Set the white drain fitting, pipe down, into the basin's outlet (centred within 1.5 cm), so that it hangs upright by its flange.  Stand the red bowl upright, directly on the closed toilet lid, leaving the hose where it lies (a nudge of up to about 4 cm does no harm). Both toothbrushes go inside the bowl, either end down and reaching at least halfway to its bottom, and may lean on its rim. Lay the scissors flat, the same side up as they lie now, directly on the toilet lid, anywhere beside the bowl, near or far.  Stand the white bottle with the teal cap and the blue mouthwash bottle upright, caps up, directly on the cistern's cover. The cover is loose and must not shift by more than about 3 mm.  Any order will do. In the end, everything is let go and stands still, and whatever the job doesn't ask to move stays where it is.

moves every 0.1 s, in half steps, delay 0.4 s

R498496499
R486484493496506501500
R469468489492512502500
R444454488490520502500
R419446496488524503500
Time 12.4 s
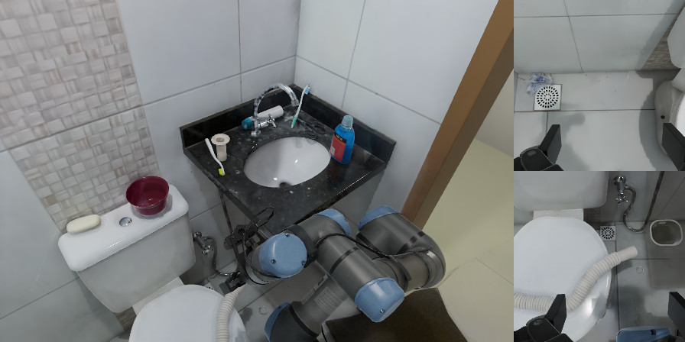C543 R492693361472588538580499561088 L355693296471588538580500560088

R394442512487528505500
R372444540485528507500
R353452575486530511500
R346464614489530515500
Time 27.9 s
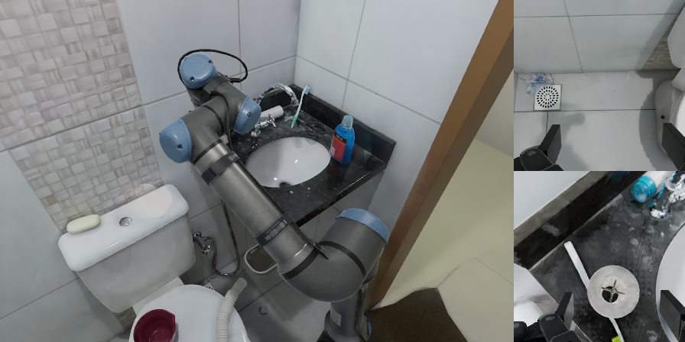C543 R473647453504587549600500491076 L355693296471588538580500560088

R499508504
R499516506
R500524510
R504524509
R505524511
R504522509
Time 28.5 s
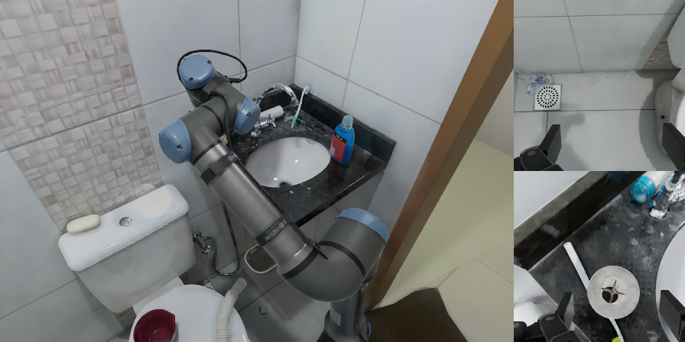C543 R473648453505587549600499491076 L355693296471588538580500560088

R502514508
R502512508
R502512508
R503512505
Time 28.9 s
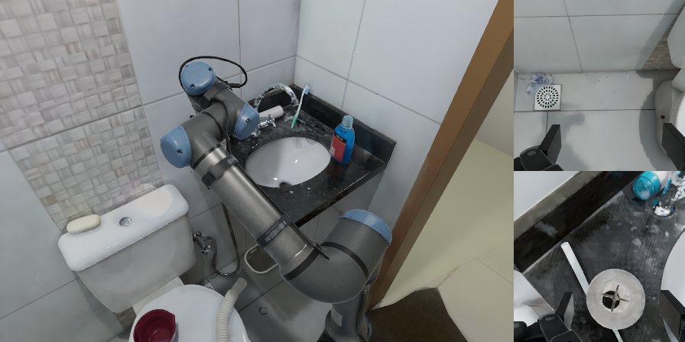C543 R473652455505587549600499491076 L355693296471588538580500560088

R502504501500500502460
R502498500500500502460
R502498500500500500460
R502498500500500500460
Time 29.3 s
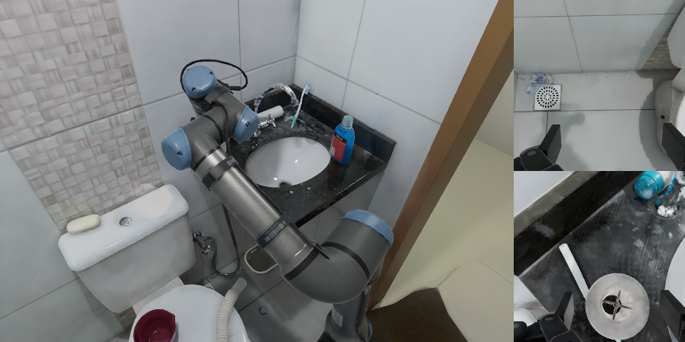C543 R473655457505587549600499491076 L355693296471588538580500560088

R502500500500500500460
R500500500500500500460
R500500500500500500460
hold
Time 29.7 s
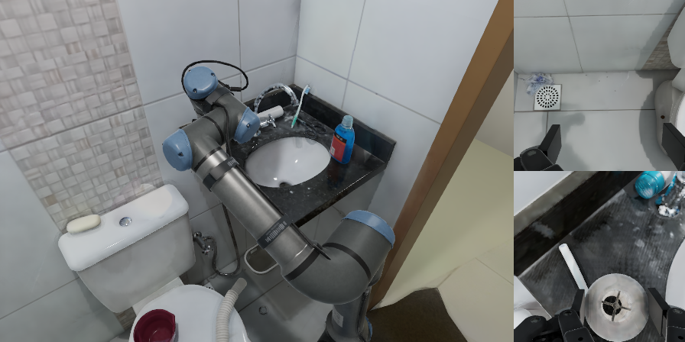C543 R473655457505587549600500491057 L355693296471588538580500560088

hold
hold
hold
R500490500
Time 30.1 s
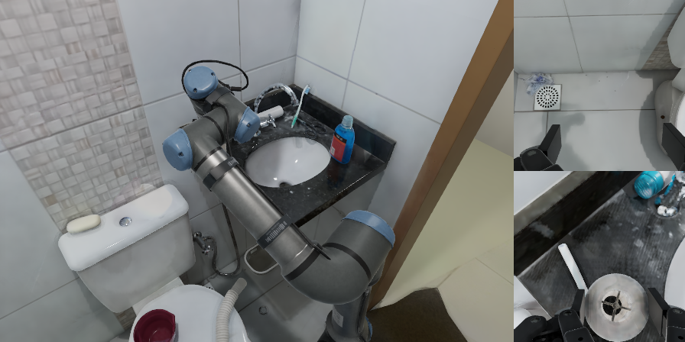C543 R473655457505587549600500491057 L355693296471588538580500560088

R500480500
R500470500
R500470500
R500472500
R500474500
R500484500
R500492500
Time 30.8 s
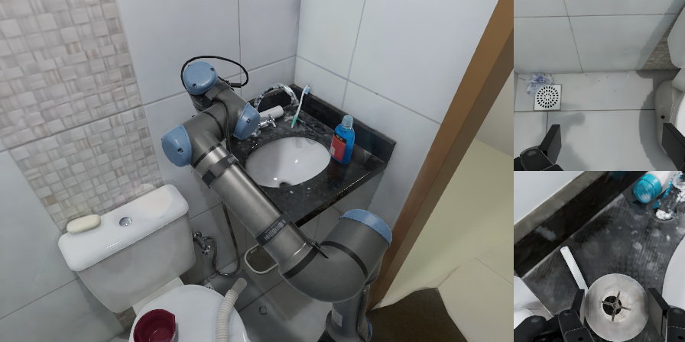C543 R473652457505587549600500491057 L355693296471588538580500560088

hold
hold
R536502498500510502490
R616508488503534503490
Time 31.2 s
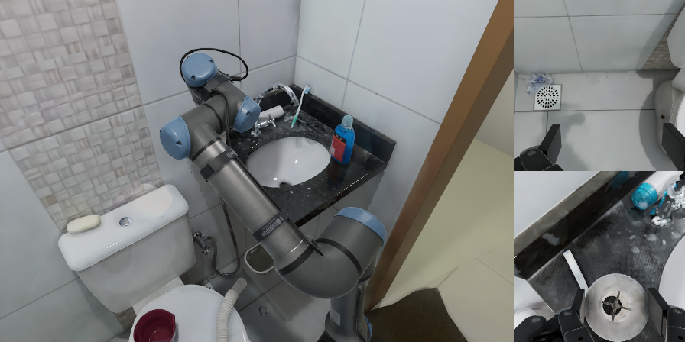C543 R473648457505587549600500491057 L355693296471588538580500560088

R689516473506556507490
R678514469508552506490
R598508479505528505490
R525500494502508501490
hold
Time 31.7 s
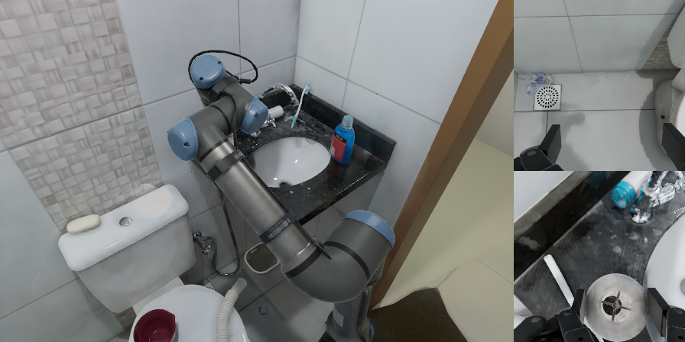C543 R485649456509587549598501479057 L355693296471588538580500560088

hold
hold
hold
R522530497498512500490
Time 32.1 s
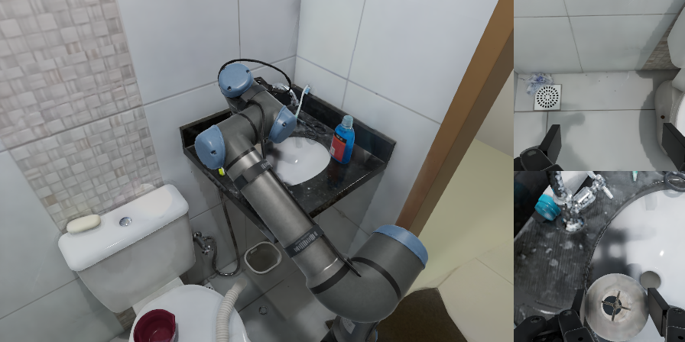C543 R502650453516586549593504462057 L355693296471588538580500560088

R575598489494538499490
R626660475491562496490
R622650470493560496490
R567580480497534497490
R521520493500510500490
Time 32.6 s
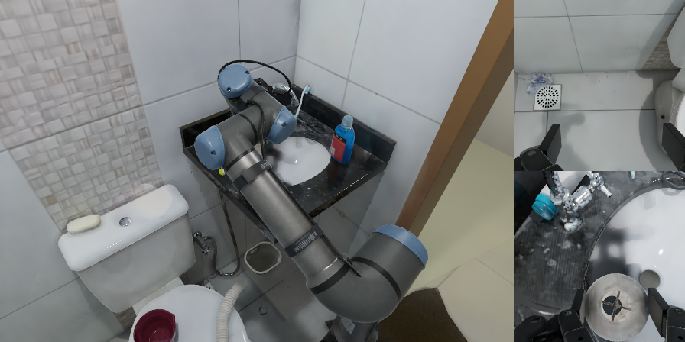C543 R504654452518586547591504458057 L355693296471588538580500560088

hold
hold
hold
hold
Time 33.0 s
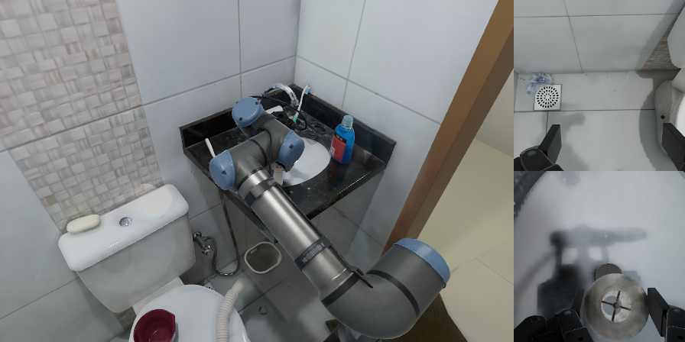C543 R521675448533587537575500434057 L355693296471588538580500560088

R505506505
R511512512
R516518517
R517520521
R517520521
R517520521
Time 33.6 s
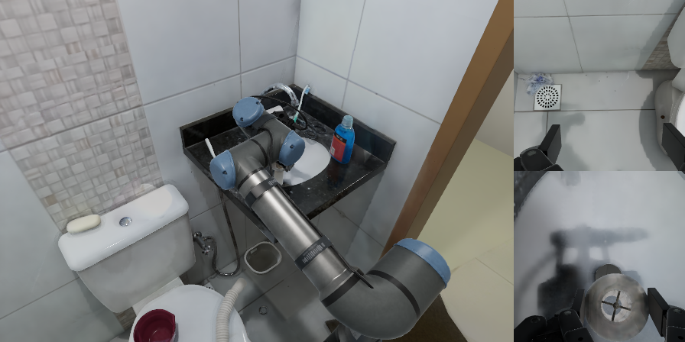C543 R521675448532587537575500434057 L355693296471588538580500560088

R517520519
R517522519
R515524519
R514528517
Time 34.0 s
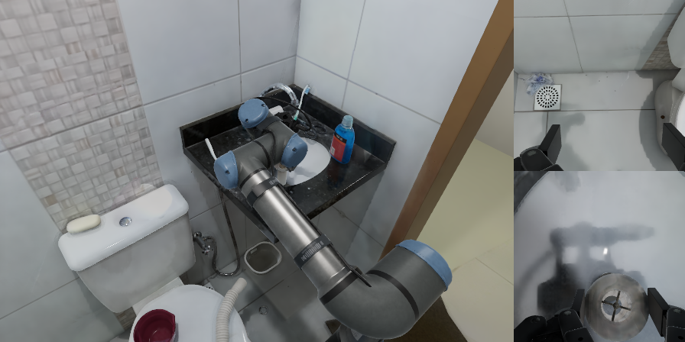C543 R525679452532587537575500434057 L355693296471588538580500560088

R509530514
R509532510
R504532507
R503534503
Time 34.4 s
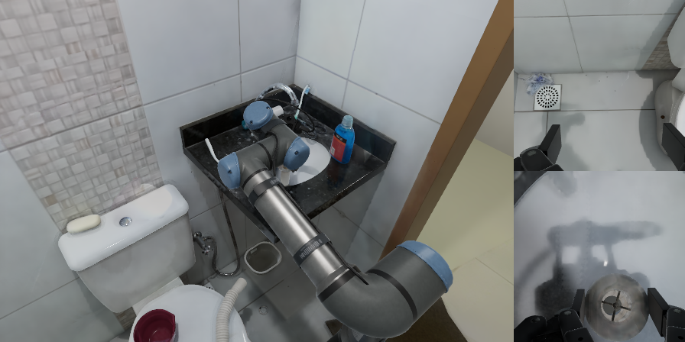C543 R528682455532587537575500434057 L355693296471588538580500560088

R500532502
R502532500
R502532500
R500532500
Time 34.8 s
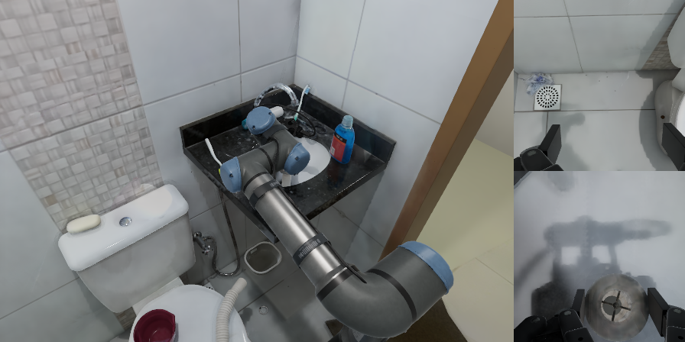C543 R529687457532587537575500434057 L355693296471588538580500560088

R500532500
R500532500
R500530500
R500528500
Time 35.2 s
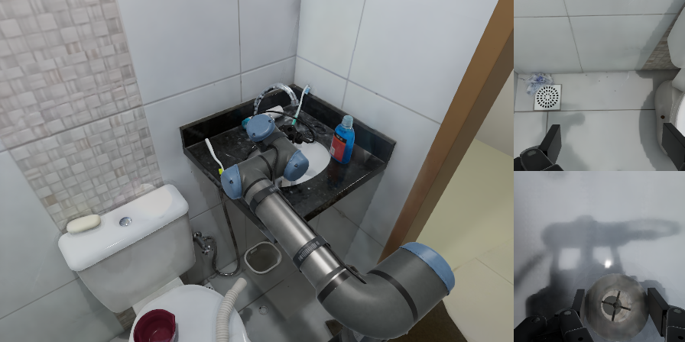C543 R529694457532587537575500434057 L355693296471588538580500560088

R500522500
R500518500
R500508500
hold
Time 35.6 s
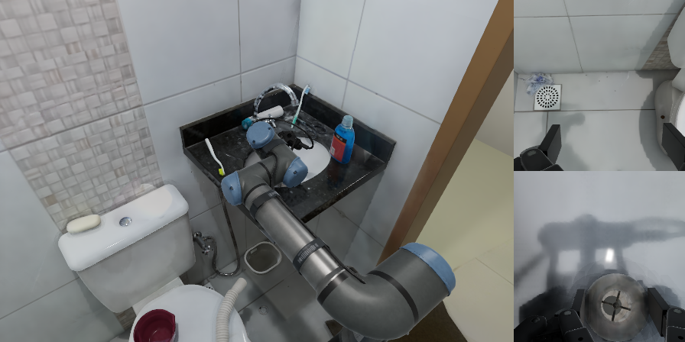C543 R529699457532587537575500434057 L355693296471588538580500560088

R500500500500500500514
R500500500500500500512
R500500500500500500512
R500500500500500500508
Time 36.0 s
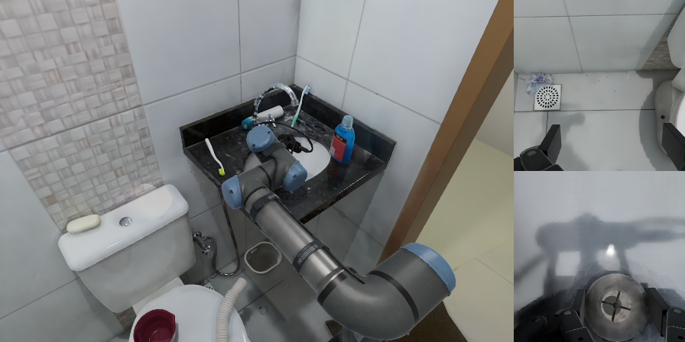C543 R529702457532587537575500434057 L355693296471588538580500560088

hold
hold
hold
hold
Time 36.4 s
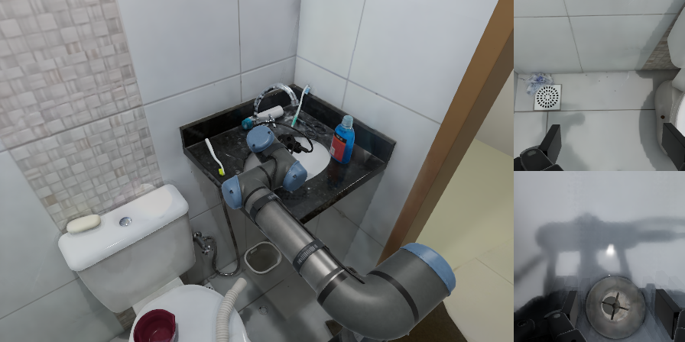C543 R529702457532587537575500434069 L355693296471588538580500560088

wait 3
R497492497
R494484493
R491474490
R489472488
R489472488500500500493
R489472488500500500493
R490474490500500500494
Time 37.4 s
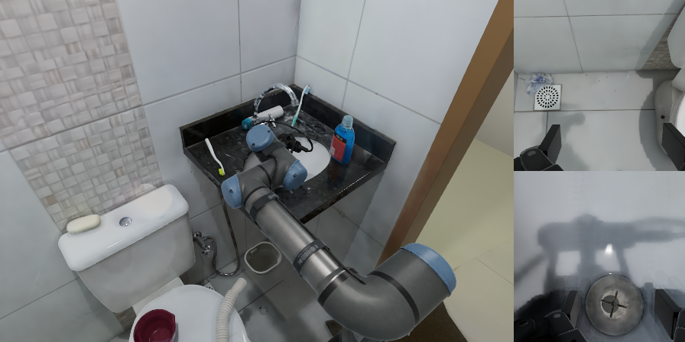C543 R529701457532587536575500434069 L355693296471588538580500560088

R490476490
R492486494
R497492497
hold
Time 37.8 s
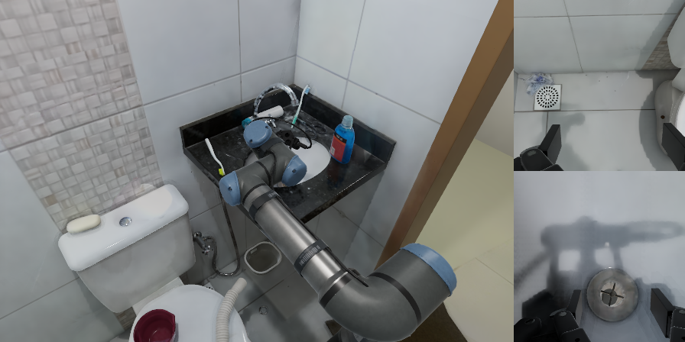C543 R527696454532587536575500434062 L355693296471588538580500560088

hold
hold
hold
R502484500502494500500
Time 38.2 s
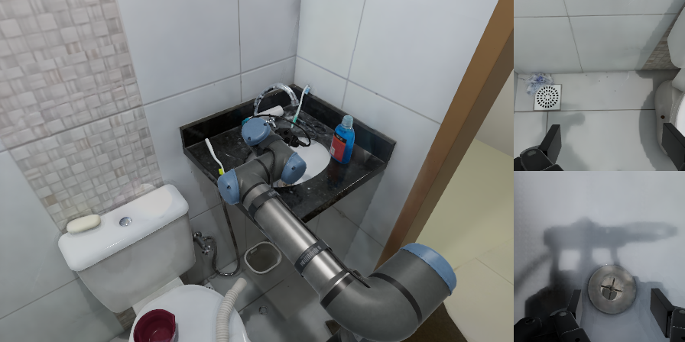C543 R526694453532587536575500434063 L355693296471588538580500560088

R509442494504482499500
R522388487508464498500
R533346476511452495500
R543336465515450493500
R541354464515456493500
R532400470511470493500
R517454486505486497500
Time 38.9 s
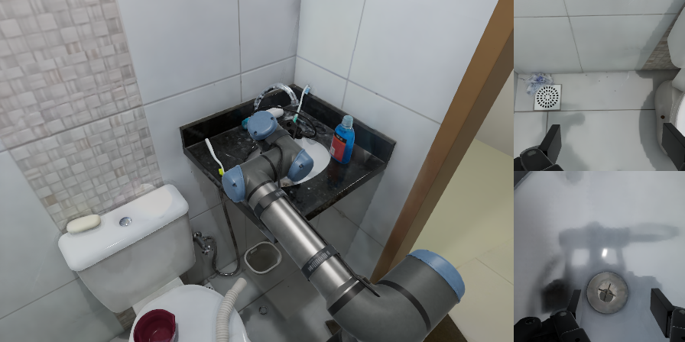C543 R528681452528586543583501445063 L355693296471588538580500560088

R503488497
hold
hold
hold
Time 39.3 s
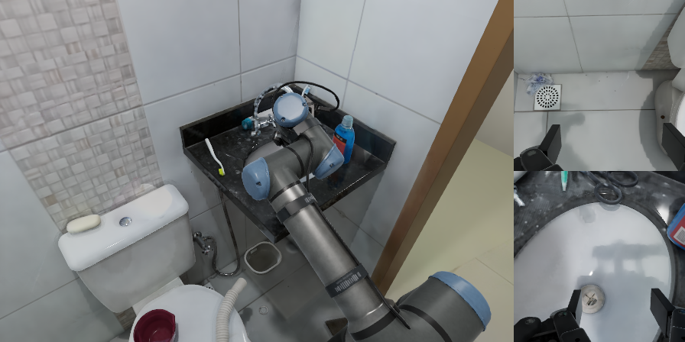C543 R534658447519581555594501466063 L355693296471588538580500560088

R518486506
R564448520
R624402531504498499500
R667374531505498497500
R669378521509498496500
R625410508507500494500
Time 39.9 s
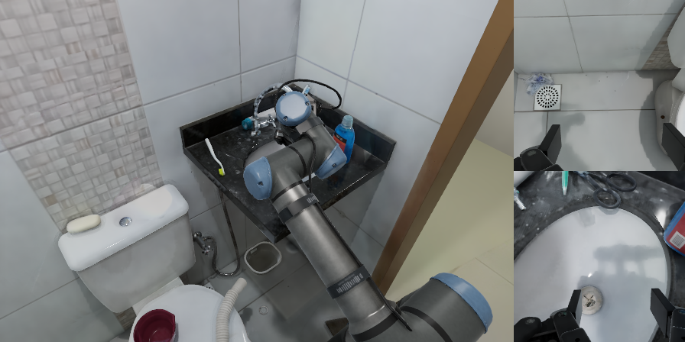C543 R537655447519581556595501467063 L355693296471588538580500560088

R562460502
R515490501
hold
hold
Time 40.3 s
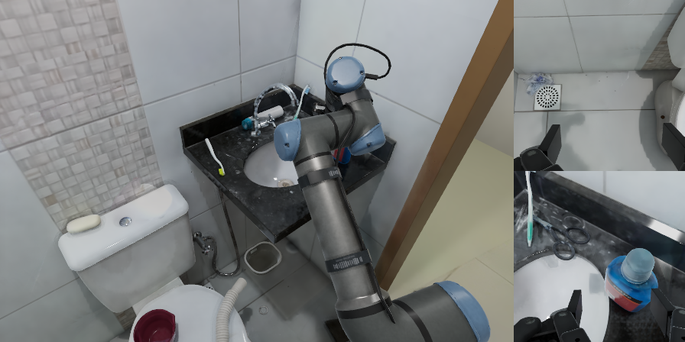C543 R564635451520578560595500468063 L355693296471588538580500560088

hold
R501506506498500500494
R503512512498500500494
R502516516500500502494
R502518518
R502520518
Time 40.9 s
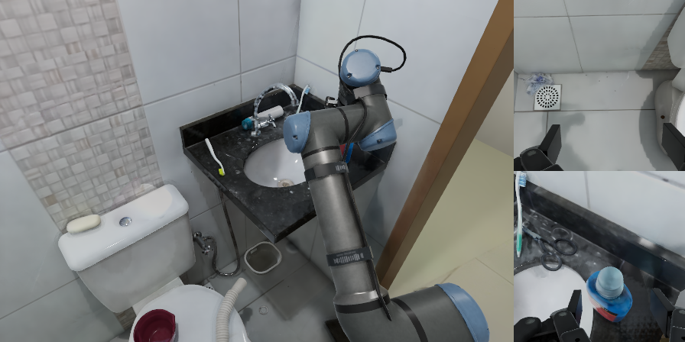C543 R568631452521577560595499468063 L355693296471588538580500560088

R506520517
R506522517
R506520515
R505514511
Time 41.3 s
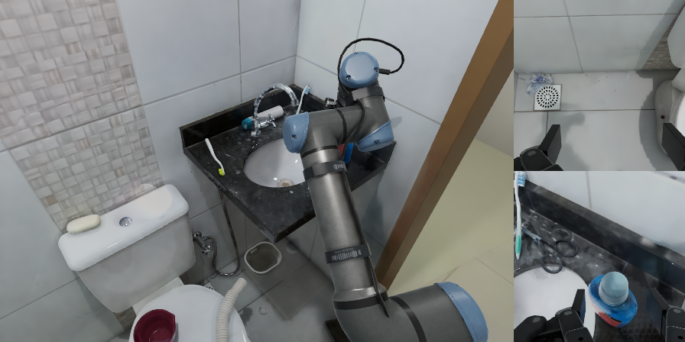C543 R568634454520577560595500468057 L355693296471588538580500560088

R504512509
R504514509
R502512508
R501506504498500499460
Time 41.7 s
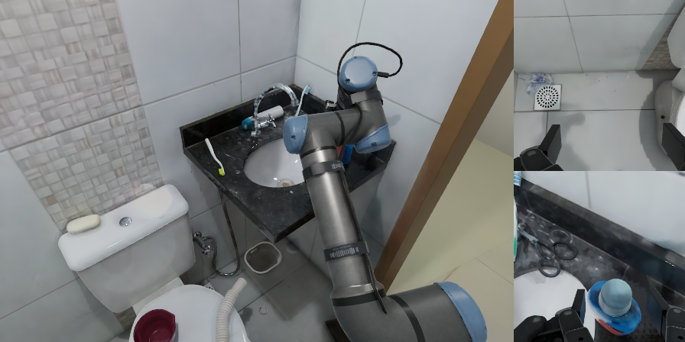C543 R569638457520577561595500468057 L355693296471588538580500560088

R500500500498500499460
R502500500500500500460
R500500500500498500461
R500500500500498500468
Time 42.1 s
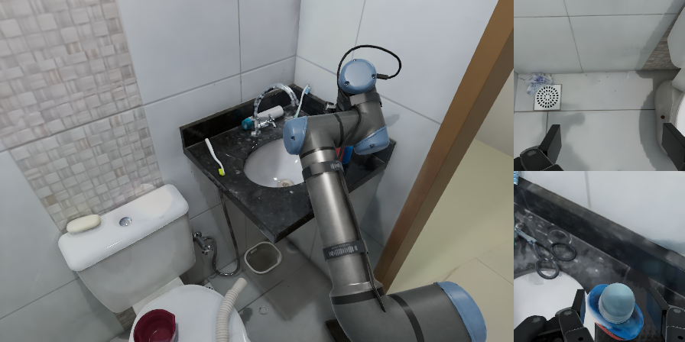C543 R570639459520577560595500468056 L355693296471588538580500560088

R500500498500500500468
R500500500500502500468
hold
hold
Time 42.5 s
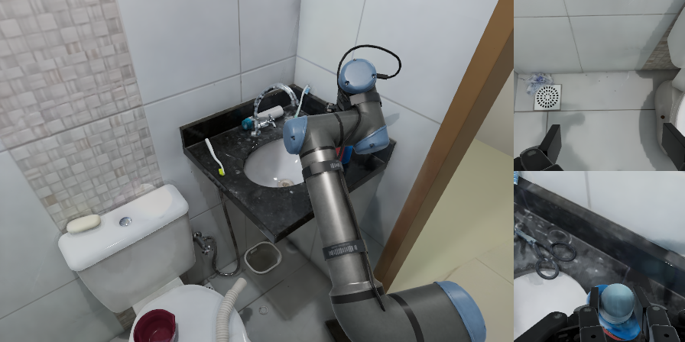C543 R570639459520577560595500469032 L355693296471588538580500560088

hold
hold
R500490500
R500482500
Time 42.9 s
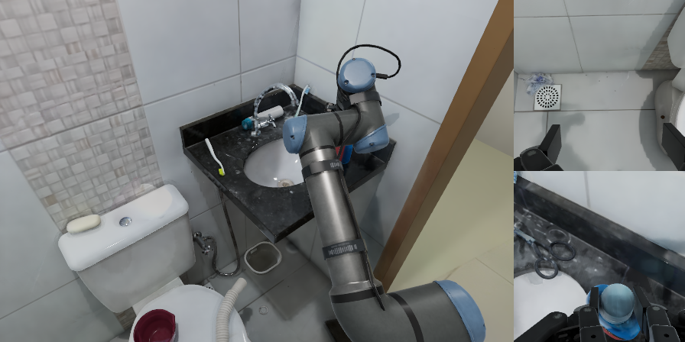C543 R570639459521577560595500468032 L355693296471588538580500560088

R500470500
R500468500
R500468500
R500474500
R500484500
R500492500
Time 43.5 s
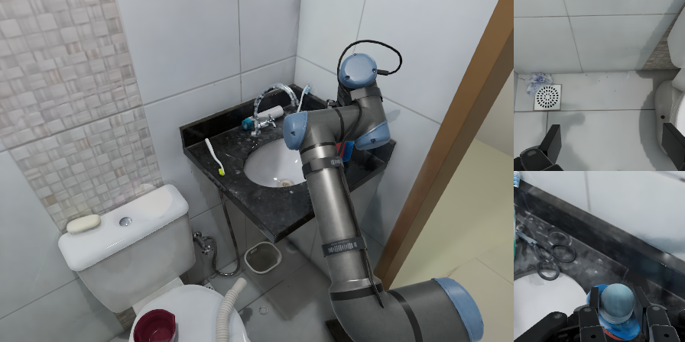C543 R570637459520577560595500468032 L355693296471588538580500560088

hold
hold
hold
R482496500500498502490
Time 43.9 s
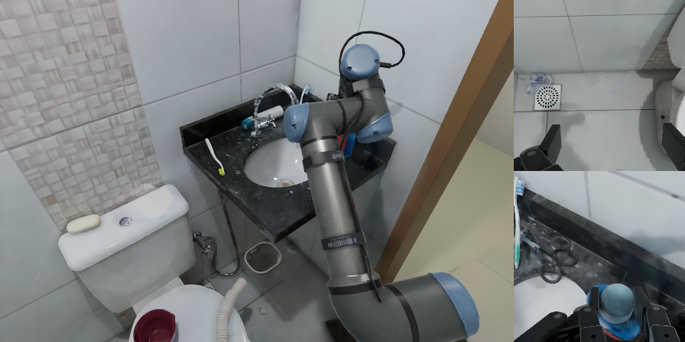C543 R570632459520577560595500468032 L355693296471588538580500560088

R433488493504496509490
R368476481506492517490
R312466459506490525490
R284460437505488530490
R277456416504488534490
R293458402501486533490
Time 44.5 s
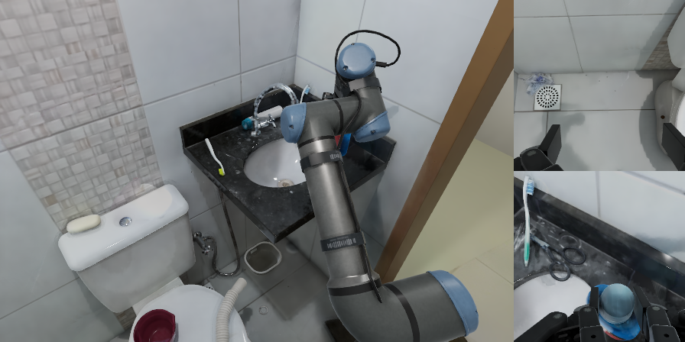C543 R563631458517577561595503470032 L355693296471588538580500560088

R325462399499488529490
R369470411497490523490
R420480438498494517490
R467490471498498509490
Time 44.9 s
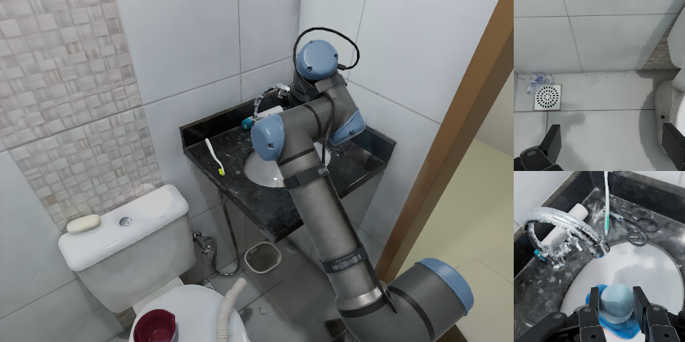C543 R525624447498577564595521477032 L355693296471588538580500560088

R492498492
hold
hold
hold
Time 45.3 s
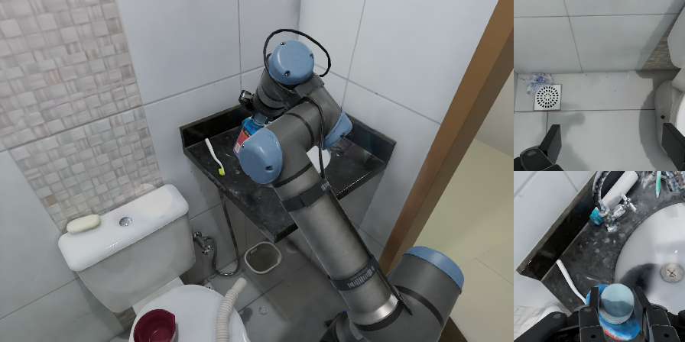C543 R503619433484577562592534482032 L355693296471588538580500560088

R476510510499498496490
R410538529498496490490
R314578547497492480490
R225620543498488472490
R298588524499492480490
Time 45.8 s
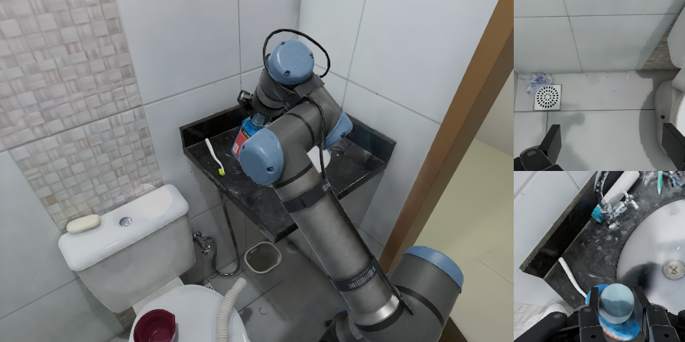C543 R502619432484577562592534482032 L355693296471588538580500560088

R276604498503490477490
R251620469508488473490
R273610466507486478490
R303602449508488482490
